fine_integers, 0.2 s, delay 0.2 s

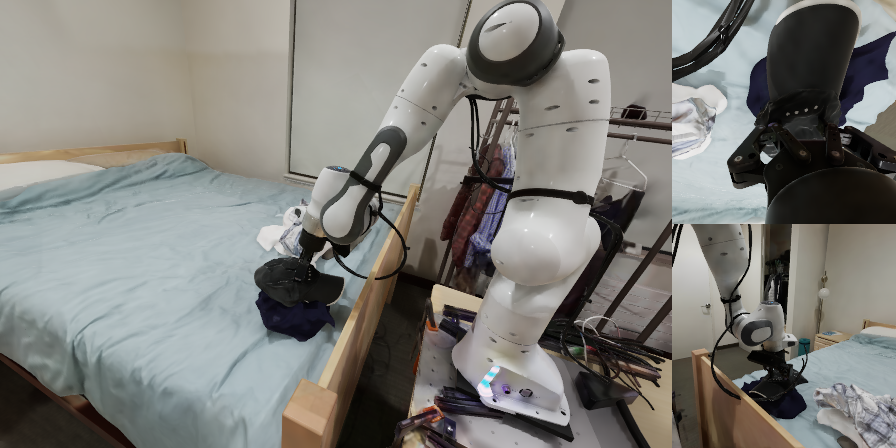R 516 -17 119, 24 9 -97, -34 94 0, 62. Camera 191 527 587, 35 -84 -41, -90 -42 10
51565,-1667,11915,-5030,28432,660,6211

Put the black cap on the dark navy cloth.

51215,-1812,14152,-5050,28436,652,7326
